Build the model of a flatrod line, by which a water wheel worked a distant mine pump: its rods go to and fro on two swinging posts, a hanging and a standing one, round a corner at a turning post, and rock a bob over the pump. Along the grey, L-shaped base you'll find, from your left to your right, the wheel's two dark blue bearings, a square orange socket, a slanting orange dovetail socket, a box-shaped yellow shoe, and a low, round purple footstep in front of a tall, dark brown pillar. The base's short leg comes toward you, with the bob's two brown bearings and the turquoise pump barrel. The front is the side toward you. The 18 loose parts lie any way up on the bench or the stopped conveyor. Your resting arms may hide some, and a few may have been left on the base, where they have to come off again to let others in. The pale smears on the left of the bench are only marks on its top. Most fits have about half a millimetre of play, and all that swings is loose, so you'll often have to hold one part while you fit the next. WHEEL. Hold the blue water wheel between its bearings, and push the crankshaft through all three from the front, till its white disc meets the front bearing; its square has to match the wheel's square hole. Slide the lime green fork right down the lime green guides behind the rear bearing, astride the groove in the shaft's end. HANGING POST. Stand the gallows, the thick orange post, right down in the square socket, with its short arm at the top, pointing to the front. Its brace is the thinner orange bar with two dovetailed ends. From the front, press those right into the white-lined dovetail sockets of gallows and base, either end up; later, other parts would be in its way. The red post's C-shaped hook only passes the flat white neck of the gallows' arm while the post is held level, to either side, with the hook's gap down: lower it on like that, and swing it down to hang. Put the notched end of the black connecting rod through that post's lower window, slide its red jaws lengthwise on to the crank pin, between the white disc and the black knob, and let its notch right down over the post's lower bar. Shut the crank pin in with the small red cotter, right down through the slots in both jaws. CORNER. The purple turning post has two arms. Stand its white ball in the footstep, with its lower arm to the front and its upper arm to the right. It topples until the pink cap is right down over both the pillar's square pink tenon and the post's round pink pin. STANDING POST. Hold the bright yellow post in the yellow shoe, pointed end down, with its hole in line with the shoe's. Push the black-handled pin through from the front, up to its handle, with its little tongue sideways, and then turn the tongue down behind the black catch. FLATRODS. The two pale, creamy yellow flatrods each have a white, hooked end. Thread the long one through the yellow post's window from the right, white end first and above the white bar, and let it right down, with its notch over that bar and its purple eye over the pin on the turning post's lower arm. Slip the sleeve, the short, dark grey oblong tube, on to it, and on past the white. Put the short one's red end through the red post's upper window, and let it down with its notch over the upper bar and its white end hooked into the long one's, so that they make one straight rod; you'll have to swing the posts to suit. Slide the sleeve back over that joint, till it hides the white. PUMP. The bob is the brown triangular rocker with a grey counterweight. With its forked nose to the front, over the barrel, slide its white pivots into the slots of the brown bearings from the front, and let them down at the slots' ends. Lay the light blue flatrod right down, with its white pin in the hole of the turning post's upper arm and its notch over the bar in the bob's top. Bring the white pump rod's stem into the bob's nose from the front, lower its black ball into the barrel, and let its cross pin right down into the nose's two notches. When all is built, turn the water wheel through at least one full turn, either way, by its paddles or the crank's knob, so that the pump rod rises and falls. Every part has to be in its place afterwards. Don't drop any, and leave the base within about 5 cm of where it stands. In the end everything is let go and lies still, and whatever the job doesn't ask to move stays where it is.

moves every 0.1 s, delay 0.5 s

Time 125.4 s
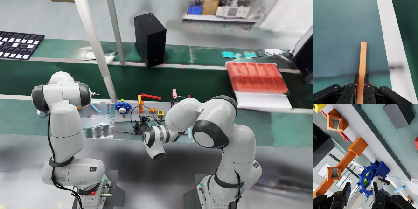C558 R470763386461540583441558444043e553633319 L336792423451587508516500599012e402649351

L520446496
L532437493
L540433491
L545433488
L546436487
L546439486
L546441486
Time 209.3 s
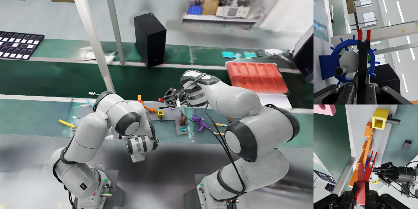C558 R506732402424563517502528404016e579618302 L450768403471494595522403501016e460653335

R490508515495506500490
R497507513496505499490
R499505511497504499490
R500504510497504498490
R500504510497504498490
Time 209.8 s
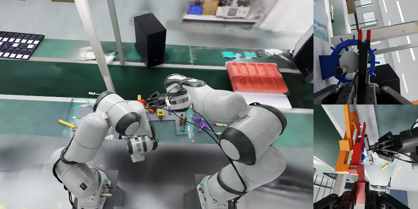C558 R482729396420556520482509402016e573619302 L450768403471494595522403501016e460653335

R499504508498503498490
R498504504
R499503502
R500502500
hold
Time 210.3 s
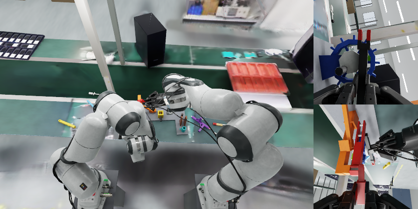C558 R481730398420556521479507403016e572620304 L450768403471494595522403501016e460653335

R502500499
R502499499
R501499499
R501499498
R500499498
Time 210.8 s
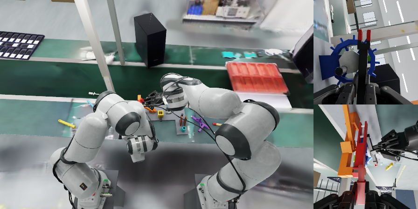C558 R480731400421557522476506403016e571621306 L450768403471494595522403501016e460653335

R500499498
hold
hold
hold
L503501501
